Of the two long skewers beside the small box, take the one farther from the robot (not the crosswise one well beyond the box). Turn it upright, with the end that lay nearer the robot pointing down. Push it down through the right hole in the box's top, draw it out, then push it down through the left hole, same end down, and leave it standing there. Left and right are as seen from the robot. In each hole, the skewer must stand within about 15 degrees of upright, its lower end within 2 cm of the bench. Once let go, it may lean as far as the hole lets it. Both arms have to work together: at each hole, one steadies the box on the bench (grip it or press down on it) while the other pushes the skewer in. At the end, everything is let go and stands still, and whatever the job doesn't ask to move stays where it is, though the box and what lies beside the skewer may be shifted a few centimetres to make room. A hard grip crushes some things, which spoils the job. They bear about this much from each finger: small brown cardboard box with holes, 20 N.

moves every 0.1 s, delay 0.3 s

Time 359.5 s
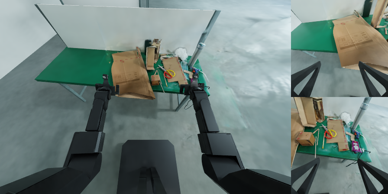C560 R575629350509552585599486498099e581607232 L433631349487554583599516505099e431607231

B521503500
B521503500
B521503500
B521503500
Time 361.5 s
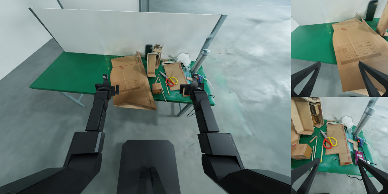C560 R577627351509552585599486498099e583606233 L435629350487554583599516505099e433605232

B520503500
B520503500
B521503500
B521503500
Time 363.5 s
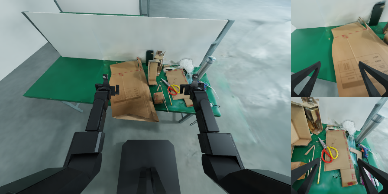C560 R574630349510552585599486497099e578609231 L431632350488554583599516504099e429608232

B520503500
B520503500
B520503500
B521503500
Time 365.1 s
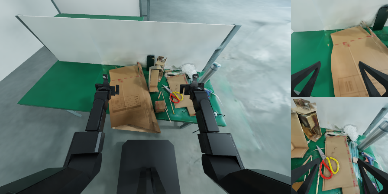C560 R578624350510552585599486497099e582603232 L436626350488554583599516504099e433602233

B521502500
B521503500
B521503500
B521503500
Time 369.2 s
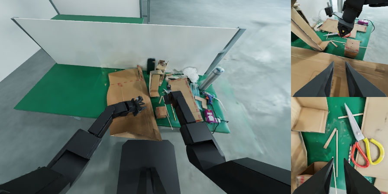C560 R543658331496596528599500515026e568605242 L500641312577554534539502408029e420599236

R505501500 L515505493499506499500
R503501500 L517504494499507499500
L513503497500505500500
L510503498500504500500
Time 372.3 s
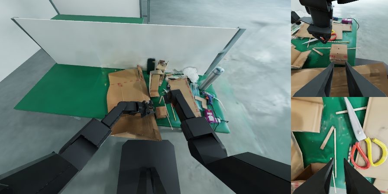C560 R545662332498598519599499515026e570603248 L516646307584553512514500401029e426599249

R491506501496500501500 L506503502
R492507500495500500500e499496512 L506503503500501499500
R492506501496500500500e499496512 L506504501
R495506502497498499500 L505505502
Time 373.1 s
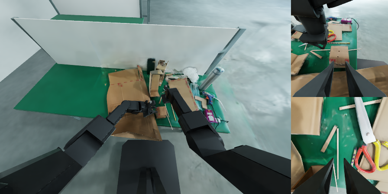C560 R543666333499600509599499515026e568600256 L520649308585553509511500401029e430598253

R490506501496499501500 L506504502499501500500
R491505499497499501500 L505503501
R492505499497500501500 L503503502500501500500
R492503500 L501503500
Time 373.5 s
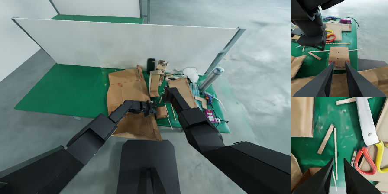C560 R544669333500600503599499514026e568599259 L522650308585552508509500400029e432598255

R491500501
R492499501
R492500500
R492500500
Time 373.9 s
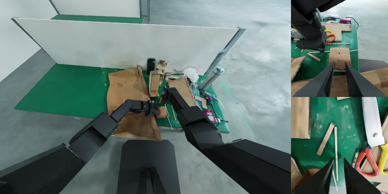C560 R543670333500600500599499514026e567598261 L523651309585552507508500400029e433598257

R492500500
R494499501
R498499501
hold
hold
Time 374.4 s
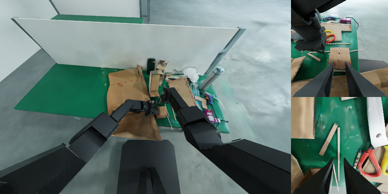C560 R542670333500600500599500515026e566598262 L523651309585552507508500400029e433598257

hold
R500501500
R500503500
R501504500
R501504500
R501504500
R500504500
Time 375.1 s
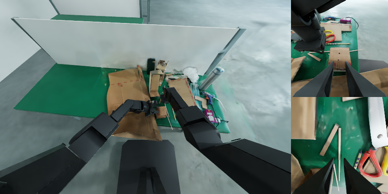C560 R541671333499600500599501515026e566598262 L523651309585552507508500400029e433598257

R500504499
R500504499
R499504500
R499504500
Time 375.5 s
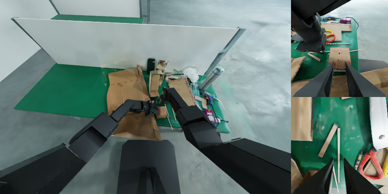C560 R542672333500600500599500515026e566598263 L523651309585552507508500400029e433598257

R499503500
R499503499e503497505
R499504499e503497505
R500500500500500500500
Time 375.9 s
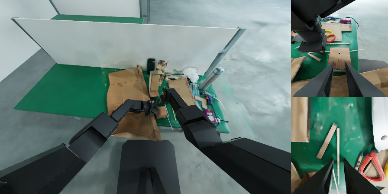C560 R542673333500600500599500515026e566597263 L523651309585552507508500400029e433598257

R500500500500500500500
R502500500
R503501500
R503502500
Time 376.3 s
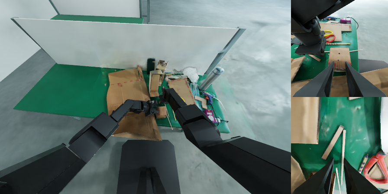C560 R539673333497600500599503515026e566597264 L524651309585552507508500400029e433598257

R504502500
R503502500
R504502500
R504502500
R504502500
R504502500
R504502500
R504502500
R504502500
R506502500500500499495 L501502500
R509502501500500499495 L501503500
R511503501500500499490 L501506499500499501500
R512502500500500499493 L501508500
R511502499500500499491 L501508500
R512502499500501499495 L500509500500499501500
R512503499 L499507499
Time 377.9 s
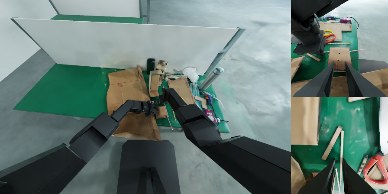C560 R539673334496600500599504515016e566597265 L524652309585552508509500400029e433598257

R513503499 L498505499
R513503499 L498505500
R513503499 L497507499
R512503499500501498491 L497508498
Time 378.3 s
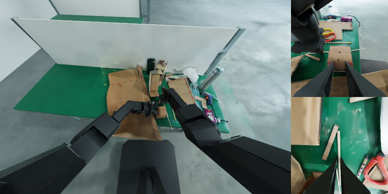C560 R539673334496600500599504515009e566597265 L524654309585552509510500400029e434598257

R511503499500501498491 L496508498
R508501498 L495508498
R508498498501500498500 L496508499
R509491499504500497500 L496508499
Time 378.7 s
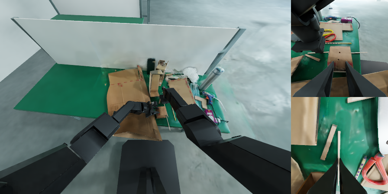C560 R540673334496600501599504516003e567596265 L524654309586551509510501401029e434598257

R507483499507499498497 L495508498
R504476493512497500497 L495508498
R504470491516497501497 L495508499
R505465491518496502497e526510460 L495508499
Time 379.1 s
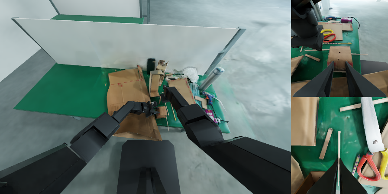C560 R542670336498600505599502515003e569597263 L524654309586551509510501400029e434598257

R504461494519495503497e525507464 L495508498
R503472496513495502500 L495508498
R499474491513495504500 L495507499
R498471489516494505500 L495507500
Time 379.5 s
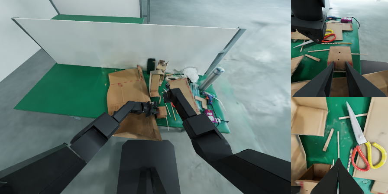C560 R544658334496597524598500518000e575601250 L524654309586551509510501400029e434598258

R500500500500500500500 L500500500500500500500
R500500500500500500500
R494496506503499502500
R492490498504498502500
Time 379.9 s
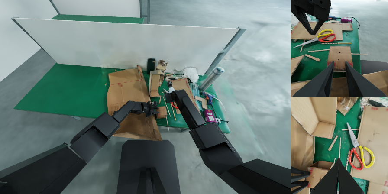C560 R544648332490591540597500525000e581602242 L524654309586551509510501400029e434598258

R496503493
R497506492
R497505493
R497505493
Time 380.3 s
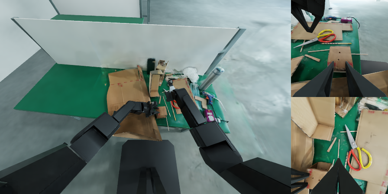C560 R544646335489590543597500525000e581602243 L524654309586551509510501400030e434598258

R498504494
R498501497
hold
hold
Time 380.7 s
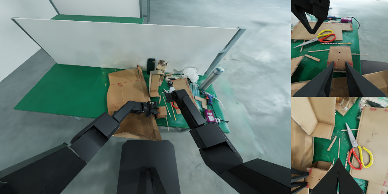C560 R544647334489590542597500525000e581602242 L524654309586551509510501400030e434598258

hold
hold
R500502500499500500527
R499504500498500500527
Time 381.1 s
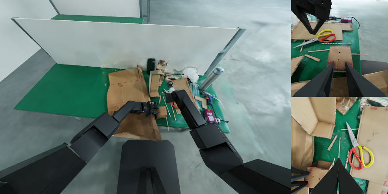C560 R543647333489590542597500525000e581602241 L524654309586551509510501400030e434598258

R499507500496501499521
R499509501496501499500
R497507502496500500500
R496505504497500499500
R496503508497501499500
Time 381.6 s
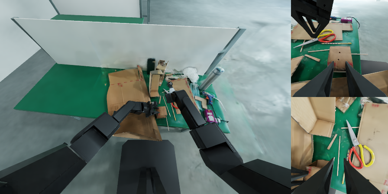C560 R544649332490591539597500525026e581602242 L524654309586551509510501400030e434598258

R494502508
R495503508498500500500
R496505505497500499500
R496504506497500499500
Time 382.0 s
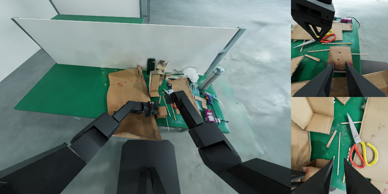C560 R544653331491594534597501524026e580602243 L524654309586551509510501400030e434598258

R494503507497500500500
R495503507497500500500
R495503507497500499500
R494503506497500499500
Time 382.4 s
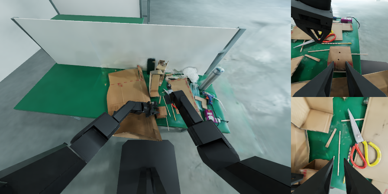C560 R544655331492595530597501523026e579602245 L524654309586551509510501400030e434598258

R493504506497500499500
R495503507497500499500
R495503506497500499500
R496504507497500499500
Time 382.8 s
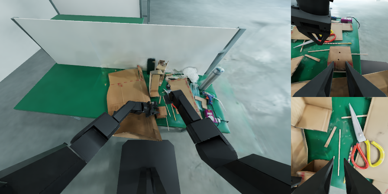C560 R544658331493597525597501523026e578602247 L524654309586551509510501400030e434598258

R495503506
R495503506497499500500
R495504506497499499500
R495503508497500499500
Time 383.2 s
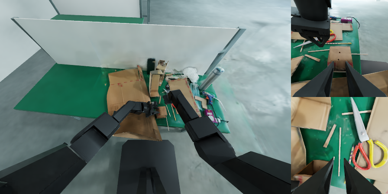C560 R543661331494598521598501522026e576601249 L524654309586551509510501400030e434598258

R493502507497500500500
R494503506497500499500
R496503506497500499500
R494504506497500499500
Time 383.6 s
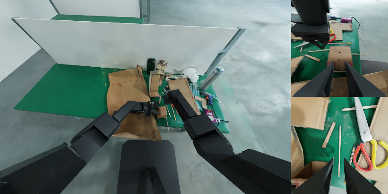C560 R543663331496599516598501522026e575601252 L524654309586551509510501400030e434598258

R495504507497500499500
R494502507
R495502506497499499500
R495503506496499499500
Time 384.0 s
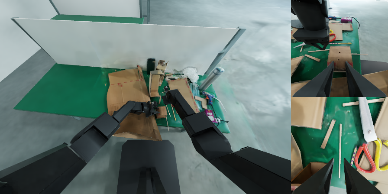C560 R543666331497599511598501521026e574600254 L524654309586551509510501400030e434598258

R495503507497500499500
R495503507497500499500
R495504505497500499500
R495503506497500499500
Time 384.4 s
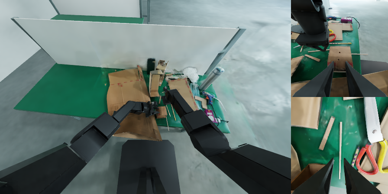C560 R543668331498600506598501520026e573599257 L524654309586551509510501400030e434598258

R494501506
R495501507498499500500
R496499506
R496497507
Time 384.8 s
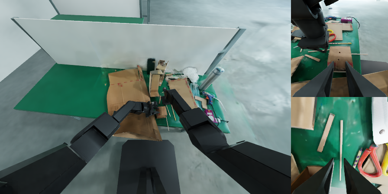C560 R543671330499600502598501520026e571598260 L524654309586551509510501400030e434598258

R495495508
R495496507
R495495507
R495495507
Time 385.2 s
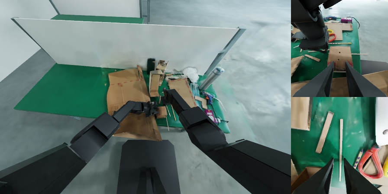C560 R543672330500600500598500520026e570598261 L524654309586551509510501400030e434598258

R495496507
R498498503
hold
hold
hold
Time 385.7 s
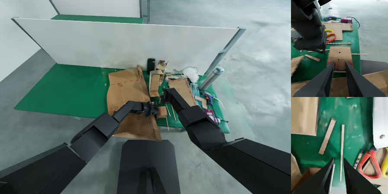C560 R542671332499600501598501520026e570597262 L524654309586551509510501400030e434598258

R503501501
R505502503
R507502505
R508500506
R507499505
R507500503
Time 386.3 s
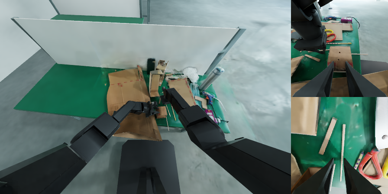C560 R542672332499600500598501521026e570597263 L524654309586551509510501400030e434598258

R506500502
R506500502
R506499503
R506499503
